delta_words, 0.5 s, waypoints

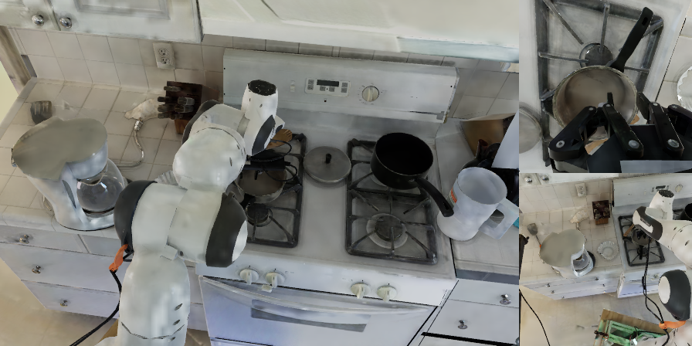R -21 1071 827, -10 99 1, -99 -10 -4, 39. Camera 1201, 1 79 61, 100 -1 0

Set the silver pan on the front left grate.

R right 129 down 1 away 27 tipnear 1 cw 9 tipleft 6 open 1
